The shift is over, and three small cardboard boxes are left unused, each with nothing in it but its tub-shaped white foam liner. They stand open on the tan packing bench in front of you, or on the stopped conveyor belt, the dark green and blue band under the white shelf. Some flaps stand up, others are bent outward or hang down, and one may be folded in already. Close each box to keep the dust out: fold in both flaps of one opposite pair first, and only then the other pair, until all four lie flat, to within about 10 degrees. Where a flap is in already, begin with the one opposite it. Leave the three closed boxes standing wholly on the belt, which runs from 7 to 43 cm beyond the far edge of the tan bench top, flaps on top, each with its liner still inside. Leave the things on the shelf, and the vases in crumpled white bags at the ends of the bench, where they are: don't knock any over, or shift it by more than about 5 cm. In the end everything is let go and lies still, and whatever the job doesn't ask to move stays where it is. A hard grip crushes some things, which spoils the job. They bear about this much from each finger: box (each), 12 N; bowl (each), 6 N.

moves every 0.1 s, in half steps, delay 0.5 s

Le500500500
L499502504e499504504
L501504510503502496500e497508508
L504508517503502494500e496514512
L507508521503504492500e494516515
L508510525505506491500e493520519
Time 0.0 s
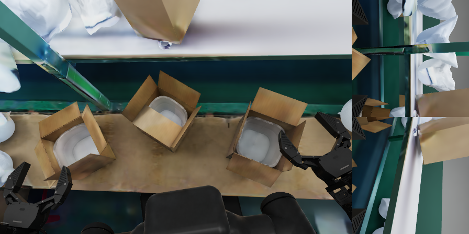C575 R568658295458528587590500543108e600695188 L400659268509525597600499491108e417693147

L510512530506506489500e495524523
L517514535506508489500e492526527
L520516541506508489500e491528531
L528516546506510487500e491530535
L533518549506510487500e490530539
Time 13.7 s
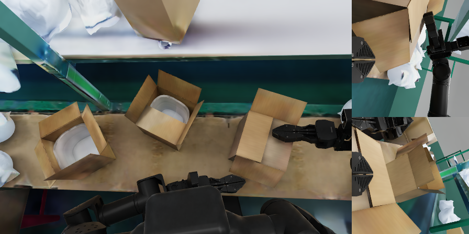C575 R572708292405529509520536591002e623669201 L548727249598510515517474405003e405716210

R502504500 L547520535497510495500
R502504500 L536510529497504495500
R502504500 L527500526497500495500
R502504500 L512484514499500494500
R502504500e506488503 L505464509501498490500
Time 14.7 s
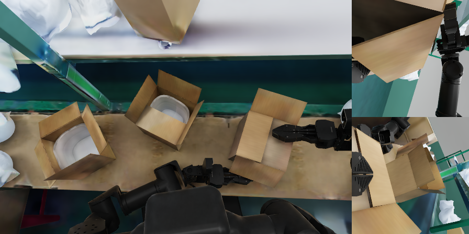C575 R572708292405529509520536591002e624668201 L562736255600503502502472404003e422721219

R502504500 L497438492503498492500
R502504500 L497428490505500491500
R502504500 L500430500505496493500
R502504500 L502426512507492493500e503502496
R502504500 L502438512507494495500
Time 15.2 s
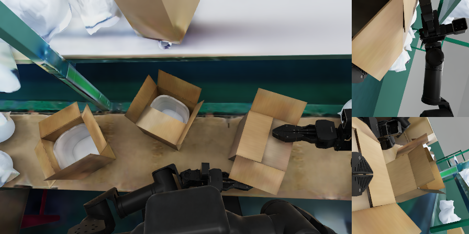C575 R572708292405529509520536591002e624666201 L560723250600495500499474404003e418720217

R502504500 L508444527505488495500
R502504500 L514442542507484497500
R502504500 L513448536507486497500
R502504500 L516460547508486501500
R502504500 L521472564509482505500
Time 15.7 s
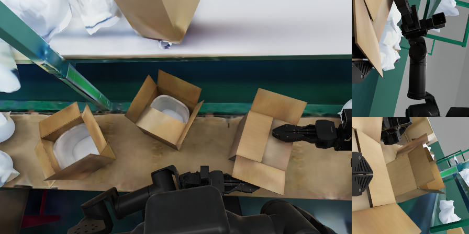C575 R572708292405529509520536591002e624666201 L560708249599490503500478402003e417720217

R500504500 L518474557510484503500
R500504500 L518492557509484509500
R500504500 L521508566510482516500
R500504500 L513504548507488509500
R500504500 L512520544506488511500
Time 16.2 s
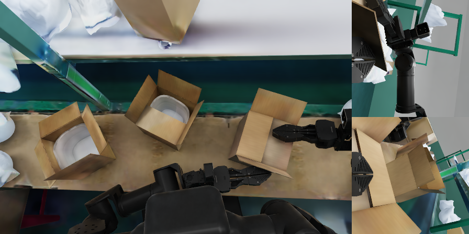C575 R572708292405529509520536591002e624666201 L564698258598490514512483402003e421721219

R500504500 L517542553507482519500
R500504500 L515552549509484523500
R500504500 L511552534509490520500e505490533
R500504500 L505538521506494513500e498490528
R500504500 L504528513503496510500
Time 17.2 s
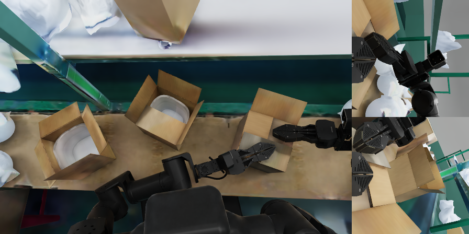C575 R572708292405529509520536591002e624666201 L571707280593508536536503407003e429719231

R498476500 L500506502
R498480500 L500506502
R498482500 L500506502
R498484500 L500504502e494494513
R498488500e498502498 Le494494513
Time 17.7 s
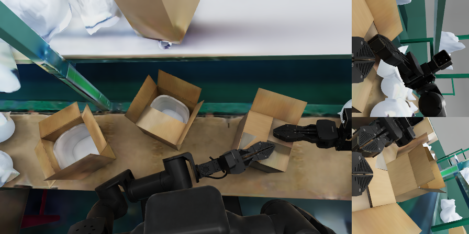C575 R573707292405530509520537590001e624667201 L571709280592509537537505407003e430719232

R498488498
R498484500
R498484502
R496488501
R496492499
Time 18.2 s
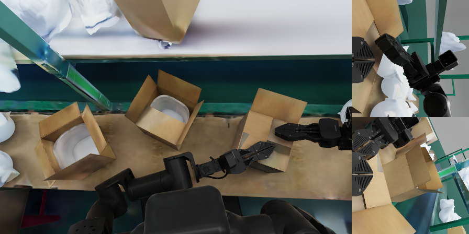C575 R573704292405530509521537590001e624666200 L571709281592510537537505407003e429718233

R496492499
R498494500
R498494500
R498496500
hold
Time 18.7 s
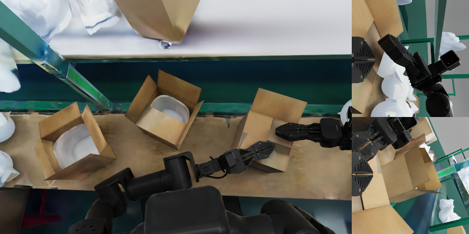C575 R573703292405530509521537590001e624666200 L571709281592510537537505407003e429718233

hold
hold
hold
R506492529507500505500 L500502498
R512484556515500510500
R512482568519500511500
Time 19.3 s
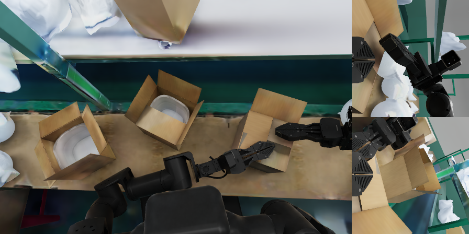C575 R573702292405530509520537591001e624666201 L571709281592510537537505407003e429718234

R512482570519500511500 L500502502
R512482570518500513500
R512482568517500510500
R514484569517500507500 Le496494512
R518486573518502503500 Le494492513
R513492552512502500500
R515498551509504495500e506482545
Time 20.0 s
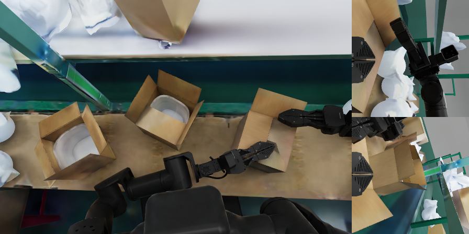C575 R575698306403520512517526595001e626669211 L571709281592510537537505407003e429718234

R519502563509506493500e504474555
R515504551505504493500
R518520545502504488500
R523534552502508484500
R515524537501506490500
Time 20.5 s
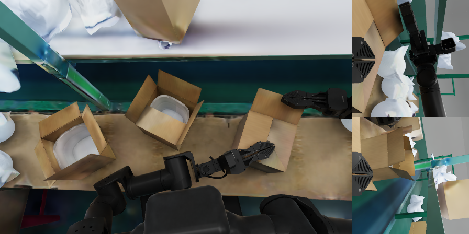C575 R579695321402514516518514597001e626670225 L571709281592510537537505407003e428717235

R508522517499504496500 Le496494514
R508530511497504495500 Le496492514
R507538507497504495500
R504538503496504497500
R499540494494502499500
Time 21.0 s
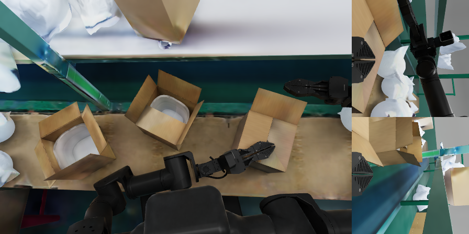C575 R583699333405522521523508597001e627665235 L571709281592510537537505407003e428717235

R496540487494500501500
R492536483496496501500
R491532478496494501500
R485524476496492499500
R482522473496488497500
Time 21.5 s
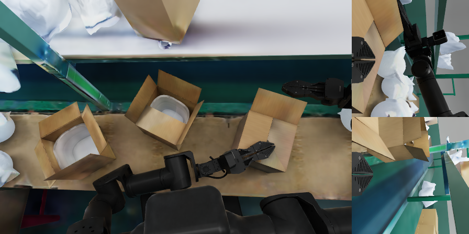C575 R584707334406525523526510596001e626666238 L571709281592510537537505407003e428716237

R484492471506488503500 Le496494512
R487464476515490508500 Le496492514
R491446478521490509500
R493442479523492509500
R490442472521488505500
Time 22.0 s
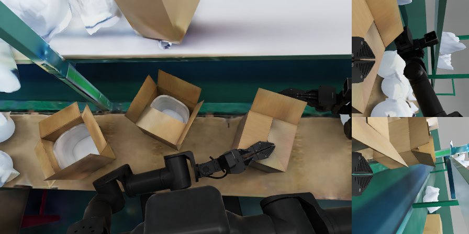C575 R582715329405525517521515597001e625669237 L571709281592510537537505407003e428716237

R487448462520484501500
R483456453518480501500
R480466445514480500500
R479482438512482500500
R477492436512484500500
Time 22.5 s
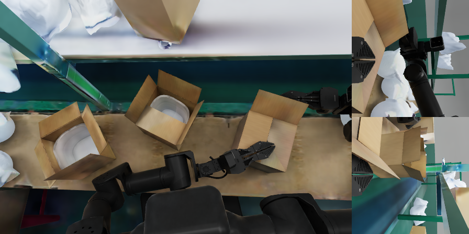C575 R579705322402517511511501599001e626670234 L571709281592510537537505407003e427715238

R480506443506488501500e504494470
R481512449502494500500e504490470
R483526451498496500500 Le496494512
R484532453496496501500 Le496492514
R486544458492500503500
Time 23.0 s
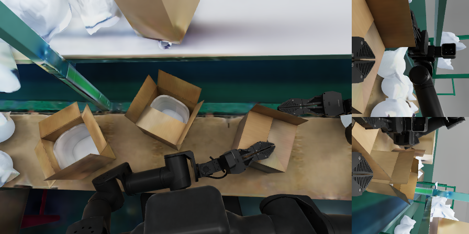C575 R574696309401516497495486599001e626670228 L571709281592510537537505407003e427715239

R487550462490502503500
R488548468490502503500e501496490
R493530481494500501500e506486503
R497520490
R499514496496502499500
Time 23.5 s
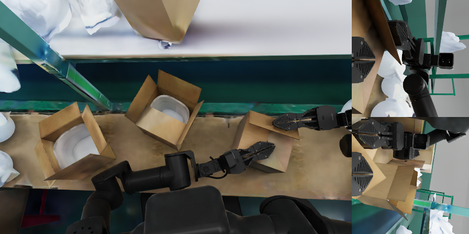C575 R570700297401514493491485598001e627670221 L571709281592510537537505407003e427714240

R498510498
R501508496
R500494498505502505500e503492505 L500486500
R500482502510506512500e500498500 L500472500
R501478504510508516500 L500458500
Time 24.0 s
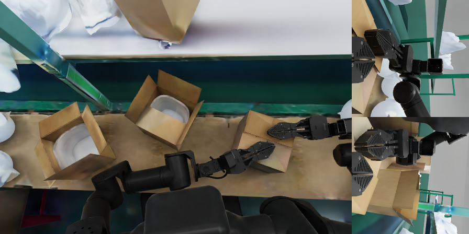C575 R568707292401512493492490599001e626670219 L571709281592510537537505407003e427714240

R501476504512508516500 L502446498
R502486502509504509500 L504452499e501490518
R500496502 L504466499e502492514
L503480496
L503482496
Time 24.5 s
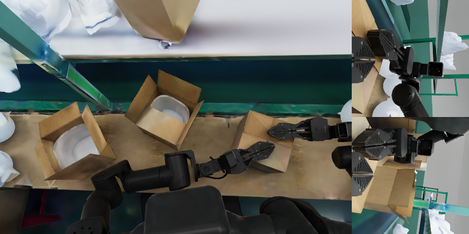C575 R568705292400507497496485599001e626670218 L571709281592512537537505407003e427714241

L505482497
L502486498
L502490498
L500494500
hold
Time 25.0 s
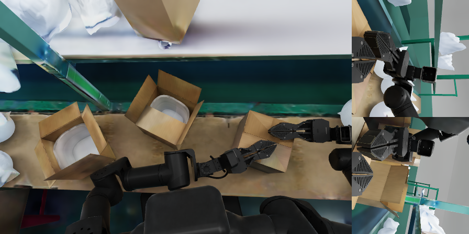C575 R568703292400501499499481598001e625673217 L571704281592512537537505407003e427712243

hold
hold
hold
R480498515501498496500 L475490508489492492500
R457498530501494494500 L449480519480482485500
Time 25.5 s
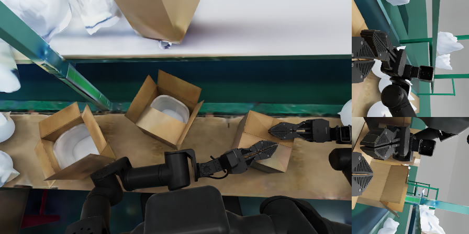C575 R568703292400501499499481598001e625673217 L571703280592511537537505407003e426713243

R447494535501490494500 L436480521476478484500
R445494534501490494500 L437480519476478484500
R447496533501494492500 L435478519482480483500
R447498533501498492500 L435480519484482486500
R456500528501498494500 L443484516488484488500
R456500526501498494500 L441480518488484488500
R453500532501500494500 L437482519486482488500
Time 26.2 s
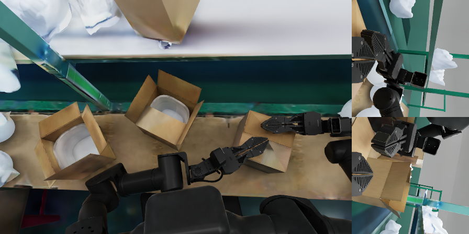C575 R560702298400505496496480598001e626672223 L561698284588507547547489413003e422715236

R456498526501498494500 L441482518488482488500
R456498528501498494500 L443482516488484488500
R451498531501500494500 L437482517486482488500
R456496528501500494500 L441482518488484488500
R456496528503502494500 L441482514491486491500
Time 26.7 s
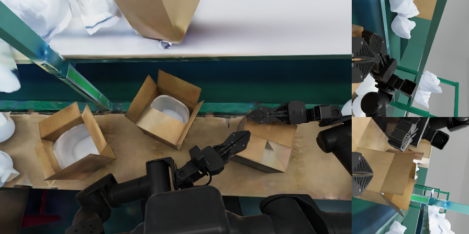C575 R548703307401511496494480598001e626670232 L546693290580504560558472424003e414716226

R453496532503504494500 L435482519495484493500
R451496529503504494500 L433480519495482491500e479496463
R453494532503504494500 L435482517495482491500e481496461
R451494531503506494500 L433482517493482491500
R451494531505506495500 L433482519495484493500
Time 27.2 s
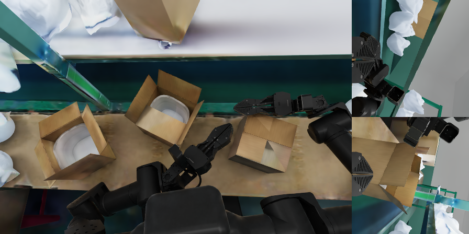C575 R538703314401516497494480598001e625671238 L530688294571503571565458437003e408716218

R452496527505504497500e480532515 L433492519497484495500
R453494530502506500500e478536515 L432506521498484500500
R453492532502508500500 L439524519495486503500
R453494530504508499500 L445534518495488505500
R454494528504508499500 L447538515495488505500
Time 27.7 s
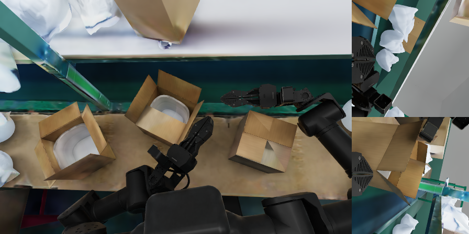C575 R526703323403522503498479598001e622675243 L514682299559501581570450449003e402714211

R454496528502506500500 L447540515495488505500
R449494529502506500500 L446546512494492511500
R445494532502508500500 L444554510493494517500
R456492524504506501500 L456544508496496516500
R458492522504506501500 L461540506496496514500
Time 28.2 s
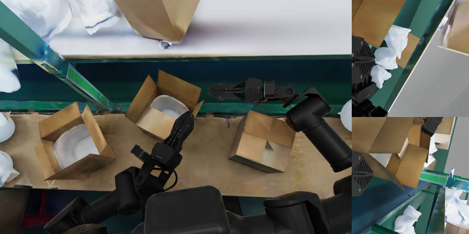C575 R515703331403524510504476597001e617682247 L498685304548504587576449460003e394709206

R462496523502506500500 L461538506496496512500
R463496519502504500500 L465538505498496512500
R471496516 L473532504499498510500
R482496510 L484520502497500506500
R487498508500502500500e486514502 L486516502497500506500
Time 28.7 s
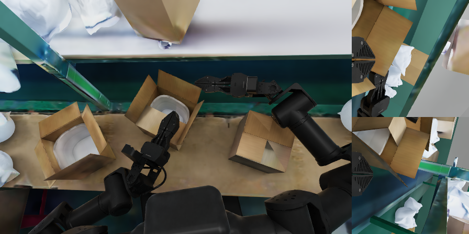C575 R504702339404524517511474596001e611687252 L485695307542512590583456467003e386702202

R487500508e486514502 L486516500499500506500
R485496504502502500500 L486516500499500506500
R488498502 L488516500
R488498502 L490514501497500504500
R490498503 L492514499
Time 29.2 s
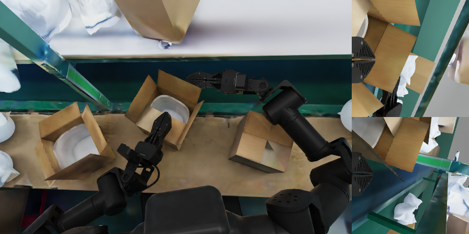C575 R497702343405524520514473595001e606691255 L478701308539516591587462470003e382697200

R492498503 L492512499499500504500
R491500505 L492512499499500506500
R491500505500502500500 L492512501
R495500503 L496508499
L498506500
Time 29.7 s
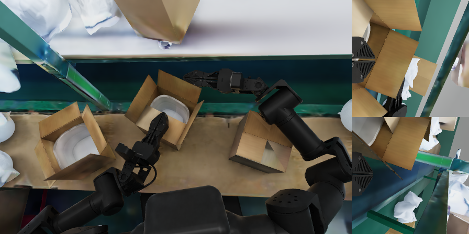C575 R494701344405523522515472595001e604693256 L476704309538518591589464470003e380695200

L498504498
L498504498
L500504498
L500504500
hold
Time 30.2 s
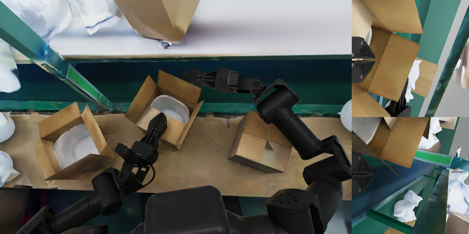C575 R492701345405523522516472595001e603693257 L474705309537519591589466470003e379694200

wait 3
R504502503500500498500 L500500500500502502500
R505502507503502496500 L500496500500504502500
R503504505507500491500 L500496500499516504500
R502502502512498486500 L502496500499528506500
R500498500510498489500 L495504503499518506500
R500496498505498497500 L493510505499506504500
R500500498 L500512500498504502500
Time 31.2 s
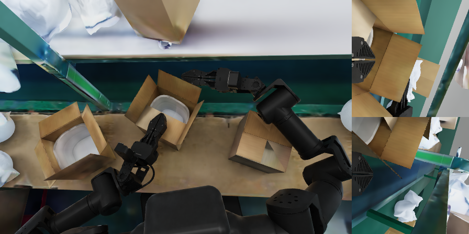C575 R492701345406524523516472595001e603693257 L474706309538520590589467470003e378692200

L500512500498504502500
R500500498502500498500 L500510500498504502500
L498510500
R498498498 L498510500498504502500
L500508500
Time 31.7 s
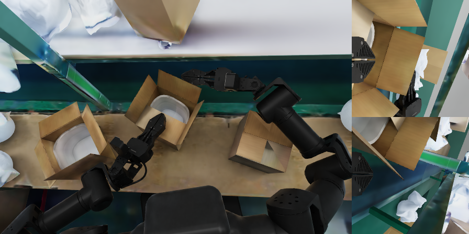C575 R492702345407529524513465593001e604692258 L474707308549523584585469458003e374686201

L498506500
L498504500
L498504500
L500504500
L500504500
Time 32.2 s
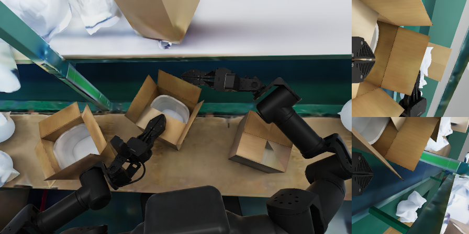C575 R492701345407529524512464593001e604691258 L474709308552524582584469456003e373685202

L500504500
L500504500
L500504500
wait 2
R502502502
R503504505
R503502505505500497500
R502500500509500495500
R492490487511496494500
R484484471511492492500
R481476463510486489500
R481472463510484487500
R478472458508482485500
